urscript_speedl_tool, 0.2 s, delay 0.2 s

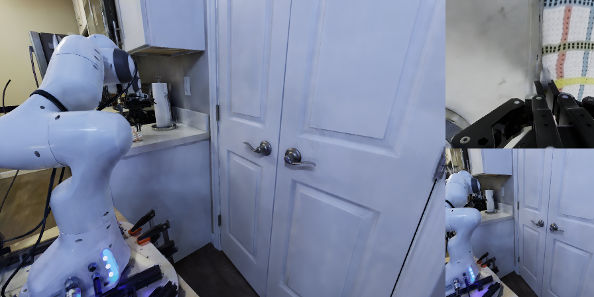R -504 291 1151, -4 100 6, -89 0 -46, 9. Camera 330, 0 34 94, 100 1 0

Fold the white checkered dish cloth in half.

speedl(in_tool([0.000, 0.000, 0.000, 0.00, 0.00, -0.01]), a=5)
rq_move(254)
